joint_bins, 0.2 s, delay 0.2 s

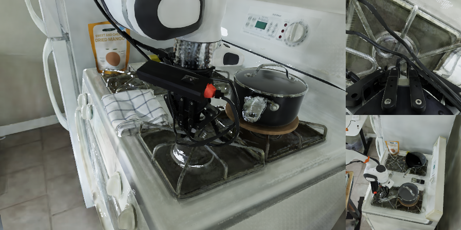R joints -5 6 -2 -128 0 135 -22, 529 -67 34, -1 0 -100, -25 97 0, 10. Camera 223 -380 349, 54 66 -52, 79 -62 4

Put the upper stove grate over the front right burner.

129 128 127 128 128 128 128 0
